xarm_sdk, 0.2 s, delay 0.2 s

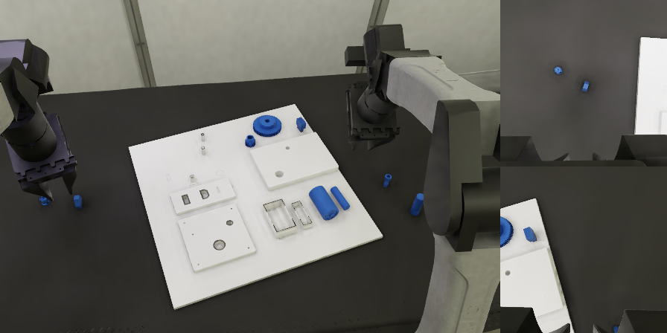R 440 -303 88, 50 -7 -86, -14 -99 -1, 26. L 376 220 142, 34 9 -94, 26 -96 0, 26. Camera -121 -5 711, 66 -10 -75, -16 -99 -1
right.set_servo_cartesian([440.3, -303.4, 88.3, -179.5, -30.3, -8.4])
right.set_gripper_position(302)
left.set_servo_cartesian([375.9, 220.1, 142.1, 179.9, -20.6, 15.3])
left.set_gripper_position(304)

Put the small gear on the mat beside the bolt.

right.set_servo_cartesian([503.7, -184.1, 78.9, -179.4, -33.8, 5.5])
right.set_gripper_position(363)
left.set_servo_cartesian([375.8, 220.2, 142.3, 179.9, -20.5, 15.3])
left.set_gripper_position(301)
